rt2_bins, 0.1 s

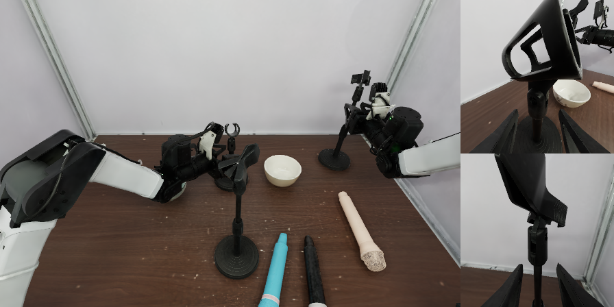R 574 -380 223, 99 12 11, 12 -99 1, 50. L 480 7 119, 63 -76 -14, -77 -64 2, 62. Camera -86 8 581, 77 -1 -63, -1 -100 0

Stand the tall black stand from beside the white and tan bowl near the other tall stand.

0 128 128 128 128 128 128 140 116 137 127 130 131 129 83
